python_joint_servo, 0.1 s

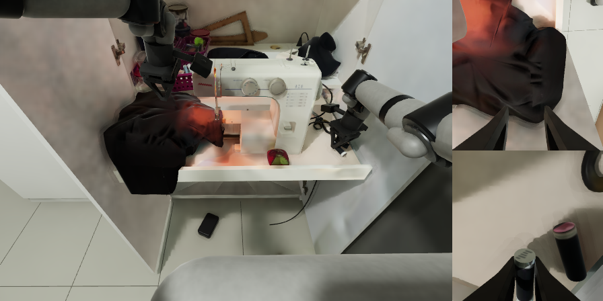R joints -49 14 -20 -38 -20 61 -62, 595 -308 27, 2 10 -99, 40 -91 -9, 17. L joints -96 44 -86 -87 10 29 -68, 549 209 264, 15 12 -98, -99 10 -14, 33. Torso joints 593. Base. Camera 62 61 558, 69 0 -72, -1 -100 -1
right.servo_j([-0.859, 0.237, -0.354, -0.655, -0.350, 1.057, -1.083])
right.gripper.move(0.017)
left.servo_j([-1.672, 0.761, -1.508, -1.521, 0.181, 0.503, -1.190])
left.gripper.move(0.033)
torso.move(0.593)
base.move(0.000, 0.000, 0.000)

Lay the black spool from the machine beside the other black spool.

right.servo_j([-0.846, 0.221, -0.309, -0.651, -0.406, 1.047, -1.092])
right.gripper.move(0.000)
left.gripper.move(0.034)
